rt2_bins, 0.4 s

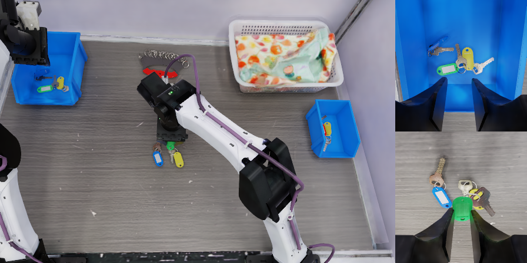R 334 -1 74, 22 3 -98, -1 -100 -3, 21. L 556 378 126, 56 2 -83, 0 -100 -2, 34. Camera 12 -16 849, 41 -7 -91, -1 -100 7

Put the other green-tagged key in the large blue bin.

0 129 128 128 128 127 128 212 128 128 129 128 127 128 159
